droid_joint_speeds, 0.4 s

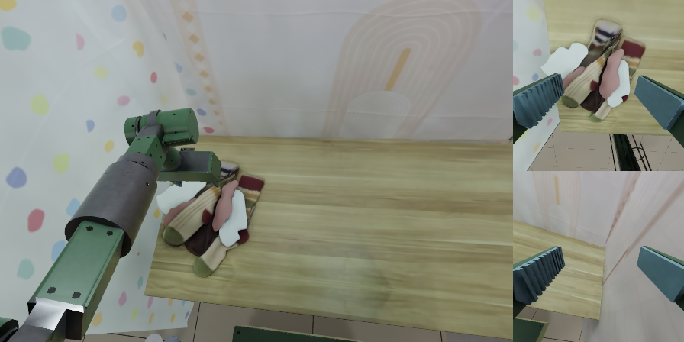R joints 146 19 -67 -139 112 83 35, 263 -468 351, 92 1 -40, 13 -95 28, 86. L joints 127 -112 -79 -86 150 52 8, 493 265 172, 16 0 -99, 4 -100 1, 86. Camera 221 16 817, 42 15 -89, 11 -99 -12

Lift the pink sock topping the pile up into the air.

[0.00, 0.00, 0.00, 0.00, 0.00, 0.00, 0.00, 0.00, 0.37, -0.03, -0.17, 0.17, 0.14, 0.02, 0.14, 0.00]
